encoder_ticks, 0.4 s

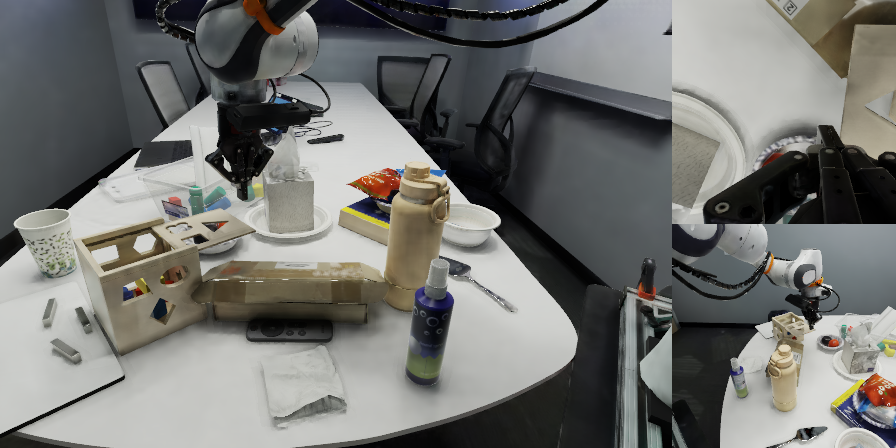R joints 24 39 -20 -87 14 128 12, 721 96 172, 7 0 -100, 22 98 1, 0. Camera 189 568 450, 50 -75 -44, -82 -57 3
2317,2487,1822,1059,2210,3505,2185,0

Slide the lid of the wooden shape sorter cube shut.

2317,2504,1850,1016,2239,3575,2186,0
